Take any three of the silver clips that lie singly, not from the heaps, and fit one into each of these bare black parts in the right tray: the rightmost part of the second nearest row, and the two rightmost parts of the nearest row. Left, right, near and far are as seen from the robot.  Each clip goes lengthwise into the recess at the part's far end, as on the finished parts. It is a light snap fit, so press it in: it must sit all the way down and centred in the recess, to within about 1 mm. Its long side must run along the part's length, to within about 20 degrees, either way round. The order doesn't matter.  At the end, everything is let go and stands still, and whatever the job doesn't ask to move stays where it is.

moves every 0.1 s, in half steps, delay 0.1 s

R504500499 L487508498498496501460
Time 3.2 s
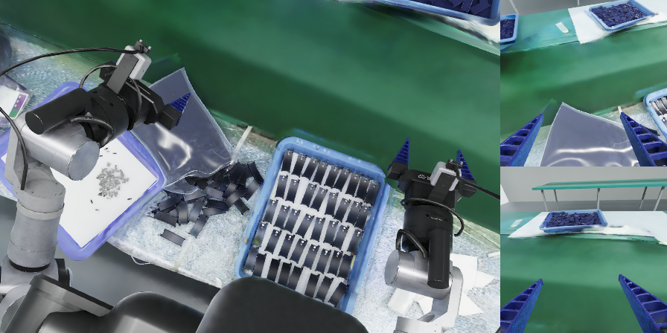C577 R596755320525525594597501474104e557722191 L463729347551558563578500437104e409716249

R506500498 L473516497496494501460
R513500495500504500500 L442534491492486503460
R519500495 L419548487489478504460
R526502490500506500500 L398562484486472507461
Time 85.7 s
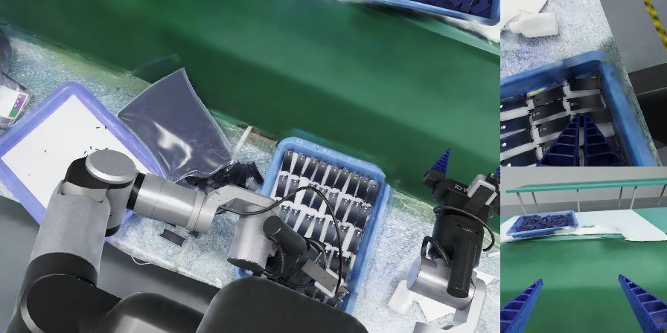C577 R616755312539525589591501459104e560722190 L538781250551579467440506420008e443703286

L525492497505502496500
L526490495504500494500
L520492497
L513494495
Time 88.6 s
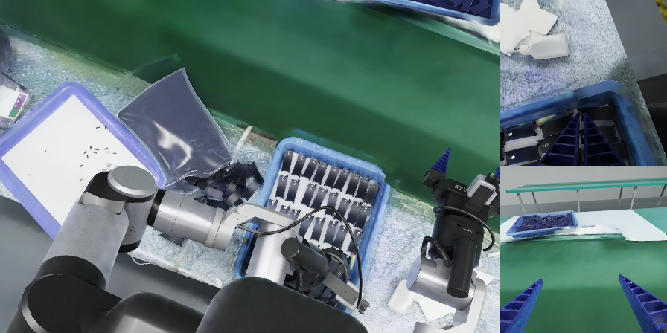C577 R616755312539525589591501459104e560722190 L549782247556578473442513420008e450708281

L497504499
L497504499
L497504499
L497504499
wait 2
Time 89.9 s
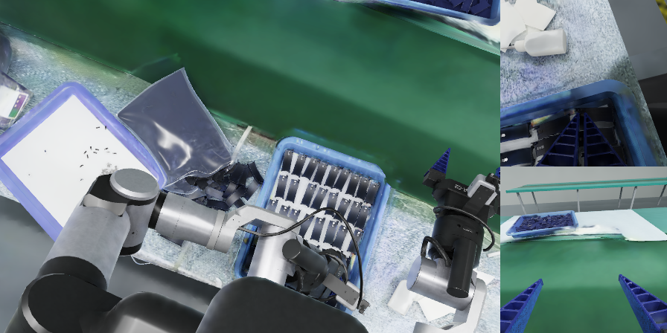C577 R616755312539525589591501459104e560722190 L549784247555579473443512419008e450709280

L499510498
L499508498
L500506500
L498506501
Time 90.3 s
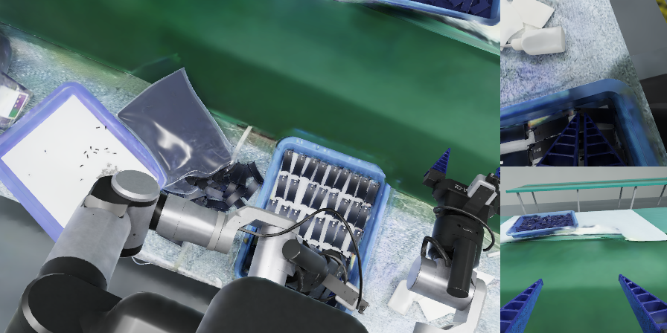C577 R616755312539525589591501459104e560722190 L549786246555579473443512419008e451709279

L498504501
L500504500
hold
hold
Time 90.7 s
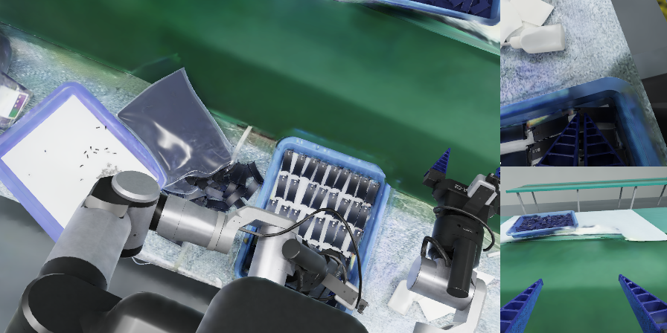C577 R616755312539525589591501459104e560722190 L549787247555579473443512419008e451709279

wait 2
L498502501
hold
L496504501
L496504501
L494504502
L495504504
L495504504
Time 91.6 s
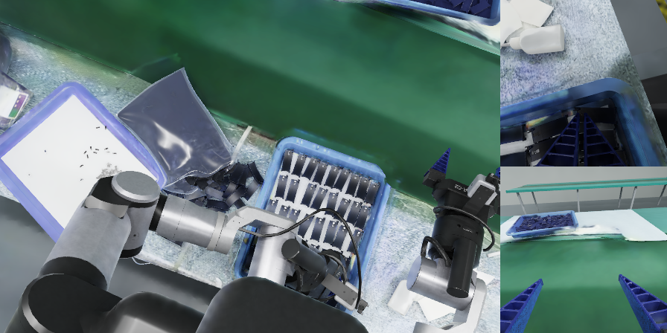C577 R616755312539525589591501459104e560722190 L549787246555578472443512419008e451709279

L495504504
L497504503
L497504503
L497504503
L497504503
L498498501
L500492500
L500490500500500500512
L504490501499500498512
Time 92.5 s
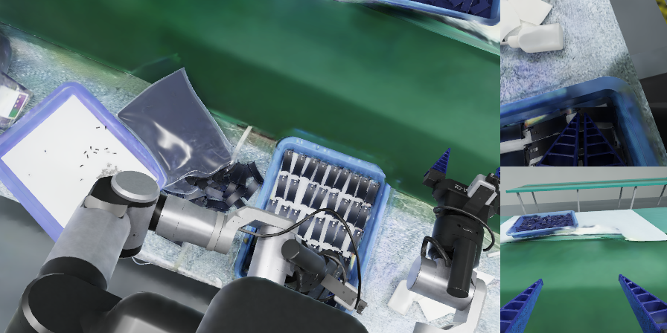C577 R616755312539525589591501459104e560722190 L548787246555579472443511419008e450709279

L503480501499500498509
L501468502
L486446503499500498505
L472432504497500499500
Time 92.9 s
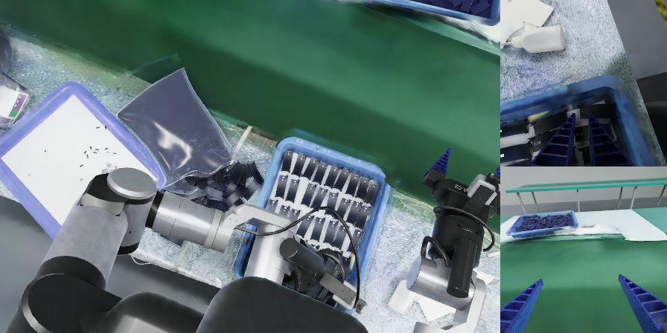C577 R616755312539525589591501459104e560722190 L546783247554579472443511419020e448708281

L460438502496502501507
L458450501494502502505
L468468499496502501505
L483478500497500499500
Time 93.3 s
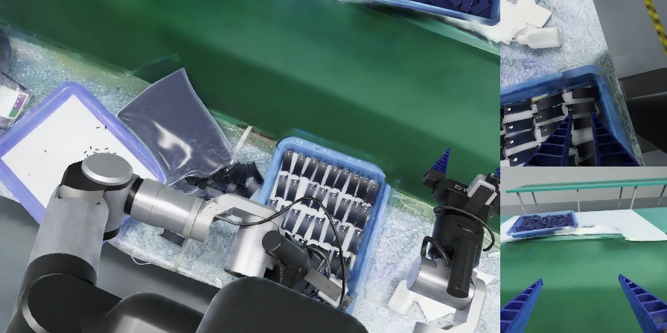C577 R616755312539525589591501459104e560722190 L537774247552580470442507419028e441704285

L495486498
L502492499
L505494496
L506494498
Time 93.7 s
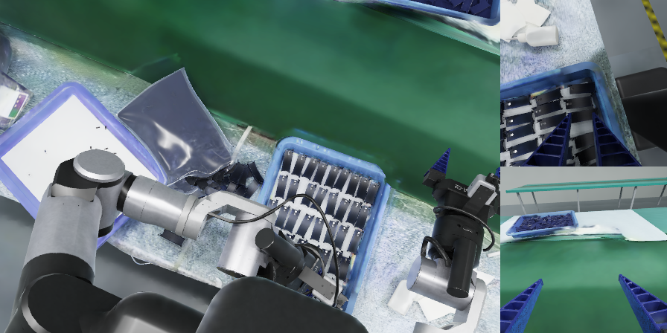C577 R616755312539525589591501459104e560722190 L535772247552580469442506418030e439703286

L506494498
L506494498
L504496499
L504496499
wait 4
L509506495497500503477
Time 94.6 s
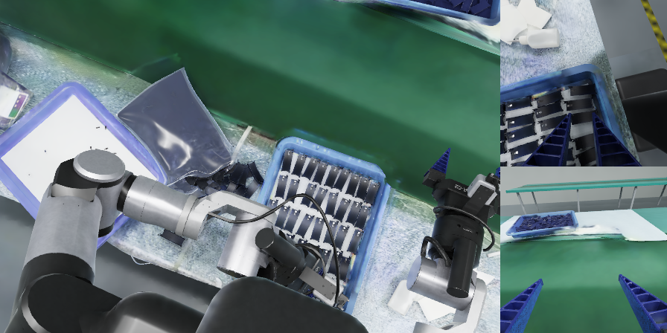C577 R616755312539525589591501459104e560722190 L536772247553579469442506418030e439703286

L515512488493500505477
L527526486490500508488
L534536481487500511500
L532542484489500510500
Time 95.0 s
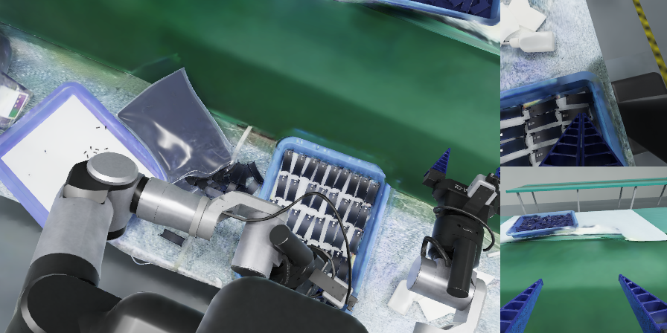C577 R616755312539525589591501459104e560722190 L540775243549579463442498419004e445704285

L526546490492500507500
L515538495
L506528500
L502514499
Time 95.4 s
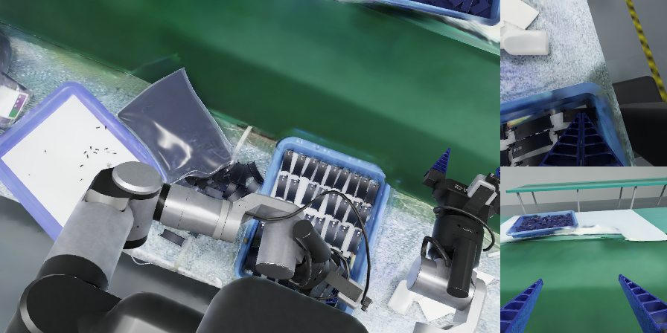C577 R616755312539525589591501459104e560722190 L545781241546579459442492419004e453706282

L498508501
L498504501
L498504501
hold
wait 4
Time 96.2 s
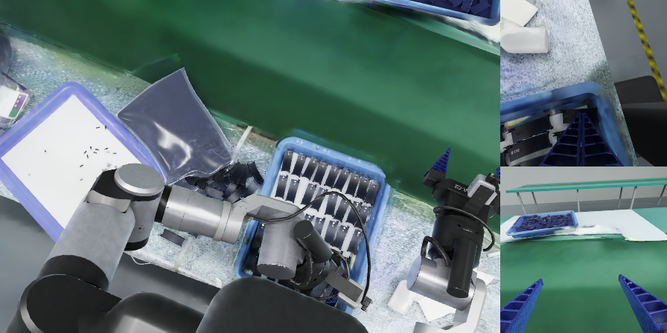C577 R616755312539525589591501459104e560722190 L545783241546579459442492419004e453707281

hold
L498504501
L496510501
L494508502
L496506501
L498506501
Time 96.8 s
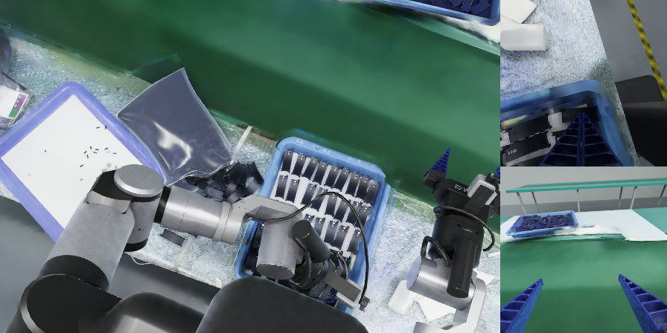C577 R616755312539525589591501459104e560722190 L545784241546579459442492419004e453707281

L499508503
L500506500
L500504500
L500504500
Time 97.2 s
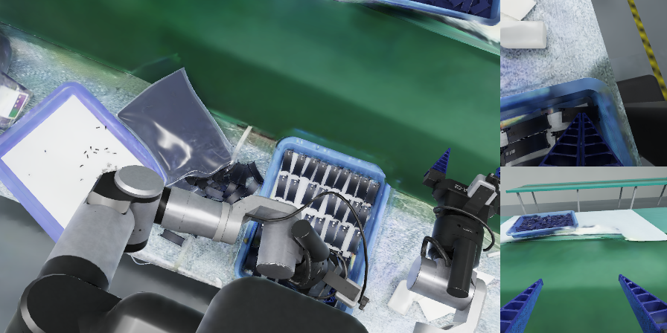C577 R616755312539525589591501459104e560722190 L545786241546579459442492419004e453707281

L500504500
L500504500
L500504500
L500504500
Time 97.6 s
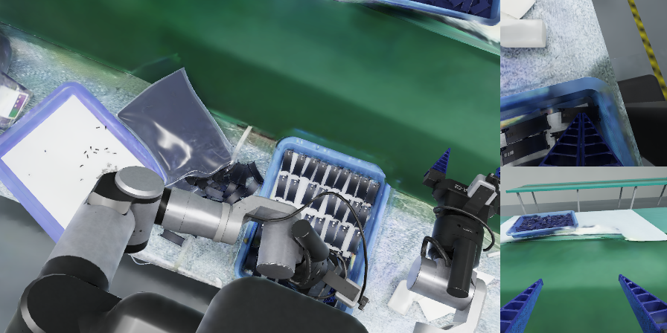C577 R616755312539525589591501459104e560722190 L545786241546579459442492419004e453708280

L499504498
L497504499
L500500500
hold
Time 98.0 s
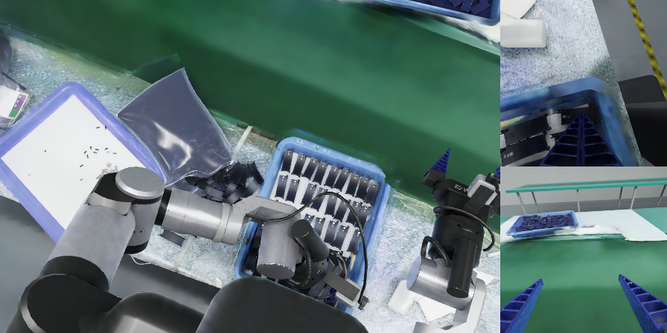C577 R616755312539525589591501459104e560722190 L545787241546579459442492419004e453708280

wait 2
L499502503
L499502504
L501502508
L502504512
L505504515
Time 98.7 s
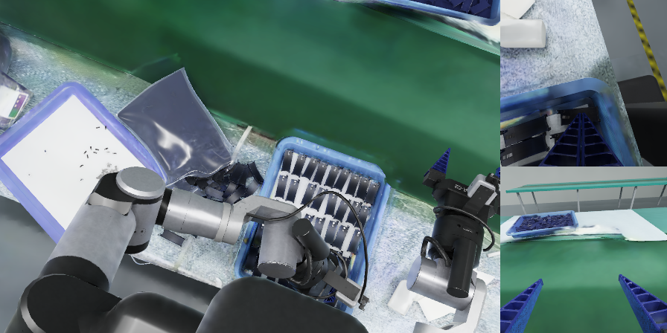C577 R616755312539525589591501459104e560722190 L545787241546579459442491419004e453708280

L506504517
L503504514
L500504511
L499504509
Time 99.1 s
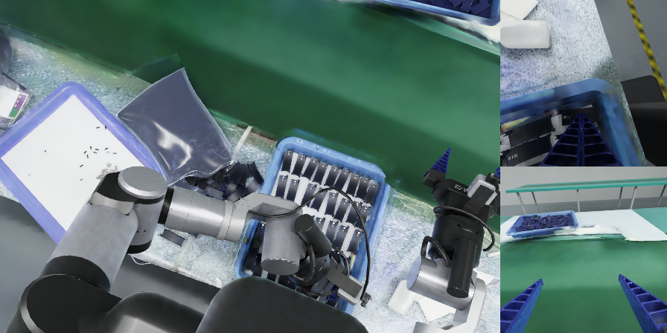C577 R616755312539525589591501459104e560722190 L546787242546579458442491419004e454707280

L499504509
L499504509
L499504509
L499504509
L499504509
L500504511
L500502513
L501502515
L501502515
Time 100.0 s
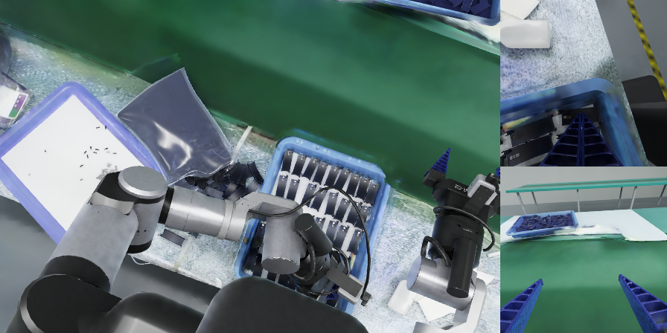C577 R616755312539525589591501459104e560722190 L546787243546579459442491419004e454707280

L502504512
L501504508
L498502507
L498502507
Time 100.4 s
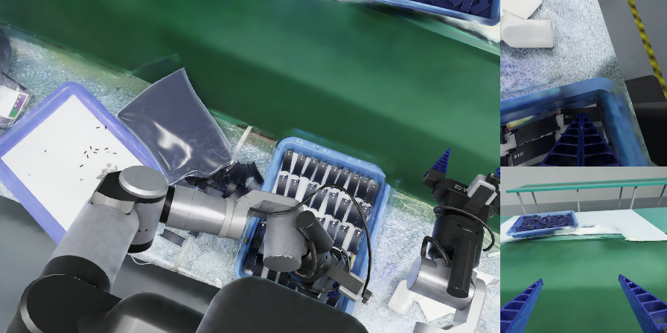C577 R616755312539525589591501459104e560722190 L547787244546579459442492419004e455707280

L498502505
L498502505
L498502507
L498502505
L498502505
L499500503
L500496500
L500492500
L501490497
L501480497499500498505
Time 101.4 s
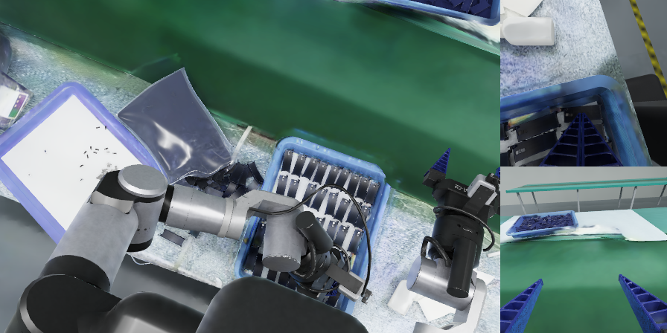C577 R616755312539525589591501459104e560722190 L546787244545579460442492419004e454707281

L499470498499500498505
L485452505502500495515
L473438508506502494513
L467442508510502492519
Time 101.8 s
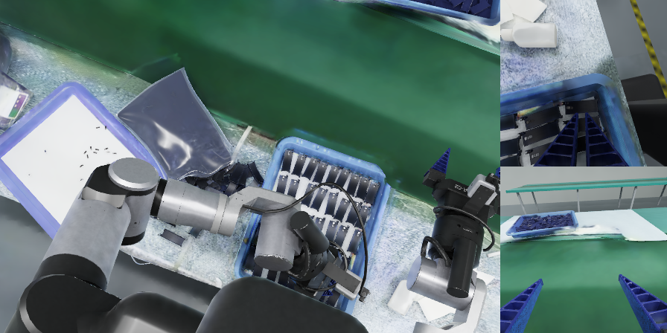C577 R616755312539525589591501459104e560722190 L544782245546579461443493418012e451705283

L468450505511502490513
L473468501505502492512
L482482496502502495506
L494490496
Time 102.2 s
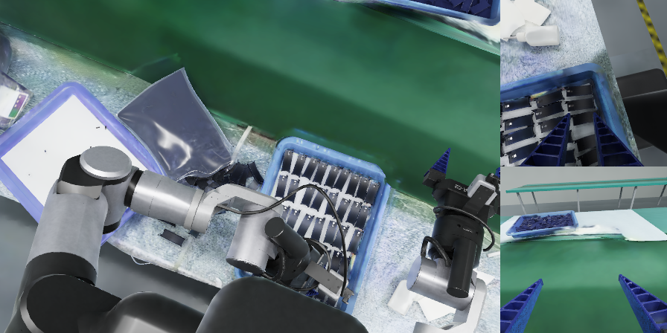C577 R616755312539525589591501459104e560722190 L537773248550580466442502419032e442702287

L500494494
L501496496
L501496496
L502496495
L502496495
L501498496
L501498496
hold
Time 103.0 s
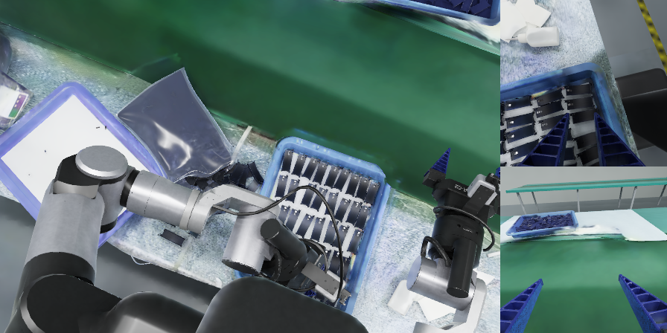C577 R616755312539525589591501459104e560722190 L536772248551580467442503419035e440702288

hold
hold
hold
hold
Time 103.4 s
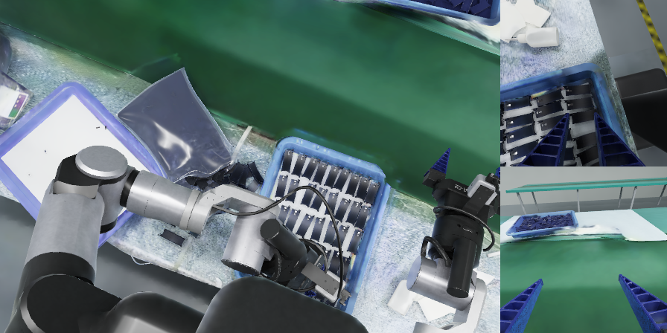C577 R616755312539525589591501459104e560722190 L536772248551579466442503419035e440702288

hold
hold
hold
hold
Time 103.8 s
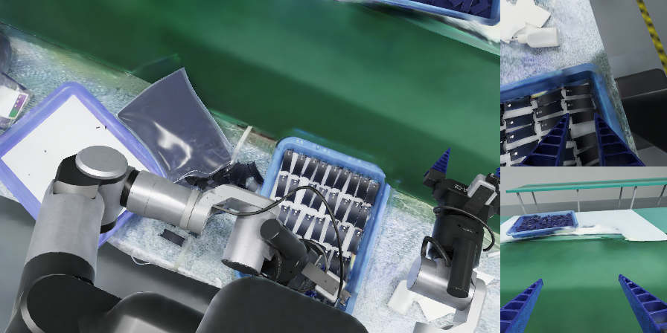C577 R616755312539525589591501459104e560722190 L536772248551579466442503419035e440702288

hold
hold
hold
hold
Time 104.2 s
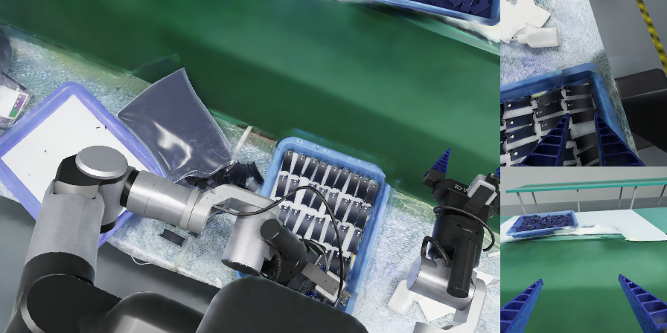C577 R616755312539525589591501459104e560722190 L536772248551579466442503419035e440702288

done
